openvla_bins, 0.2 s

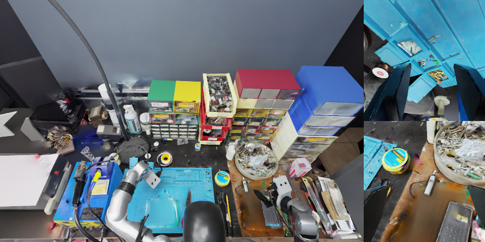R 340 277 781, -34 -18 92, 93 -23 30, 82. L -188 264 924, -12 42 90, -61 68 -40, 44. Camera 935, 0 -65 -76

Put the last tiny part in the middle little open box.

128 128 128 128 128 128 255 149 150 109 111 137 132 141
